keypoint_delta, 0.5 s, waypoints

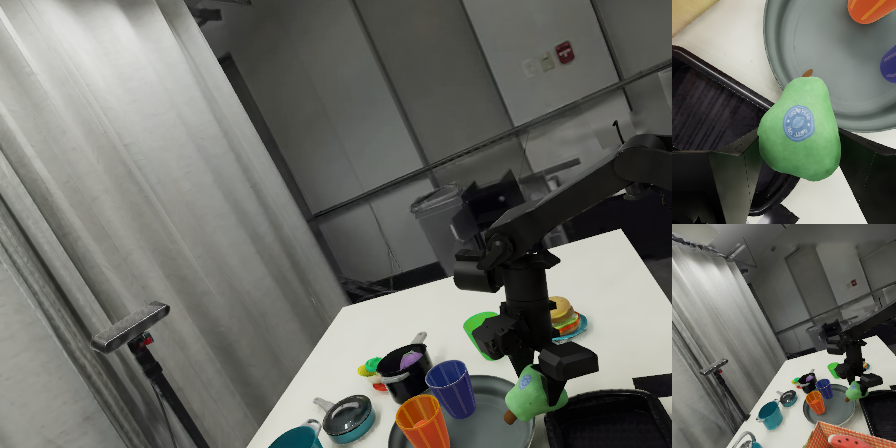R 118 445 579, -28 96 -7, -22 1 98, 51. Camera 530, -7 15 99, 90 44 0

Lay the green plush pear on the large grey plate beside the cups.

R433497501455497569532494537
